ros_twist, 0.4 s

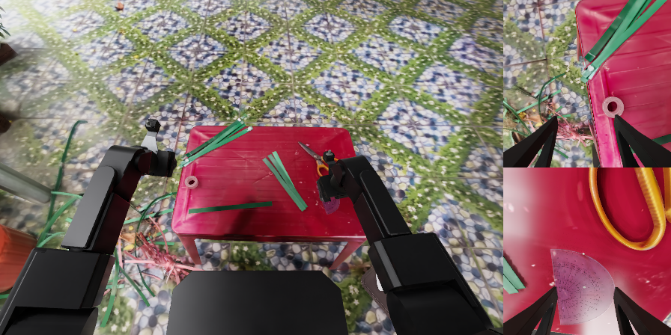R 490 -227 31, 0 0 -100, 20 -98 0, 57. L 555 273 125, 49 -8 -87, -17 -99 0, 59. Base. Camera 217 24 680, 50 -1 -87, 0 -100 0

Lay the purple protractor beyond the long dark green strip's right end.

right_twist: {linear: {x: 0.003, y: -0.001, z: 0.007}, angular: {x: 0.01, y: -0.01, z: 0.00}}
right_gripper: {position: 0.051}
left_twist: {linear: {x: 0.000, y: 0.000, z: 0.000}, angular: {x: 0.00, y: 0.00, z: 0.00}}
left_gripper: {position: 0.060}
cmd_vel: {linear: {x: 0.000, y: 0.000}, angular: {z: 0.000}}
